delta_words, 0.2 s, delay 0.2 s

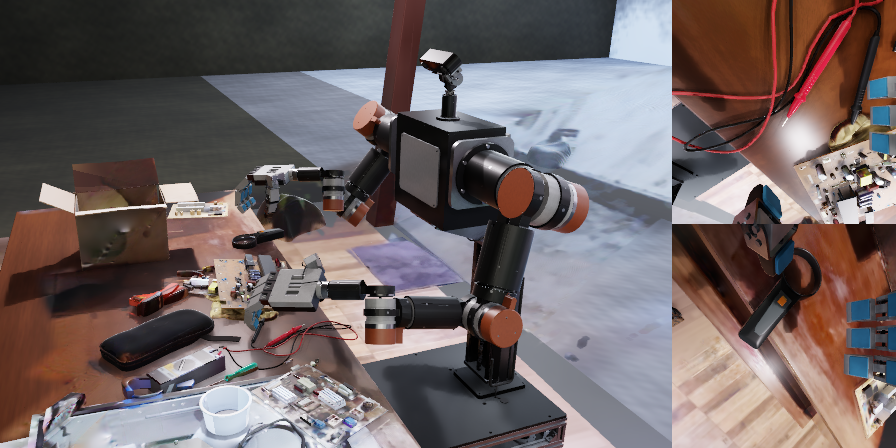R -254 730 2127, 0 100 0, 64 0 -77, 82, tips -101 -51 144, -127 -151 145, -100 -168 142, -70 -182 139. L -91 776 1526, 23 86 45, -93 33 -15, 125, tips -103 41 146, -145 186 137, -117 205 135, -85 218 135. Base. Head 0 40. Camera 838, 0 34 94, 100 0 0

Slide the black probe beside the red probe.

R right 0 open 2t500500500i501501500r500500500 L right 8 away 4 close 1t500500500i500500500r500500500 B500500500
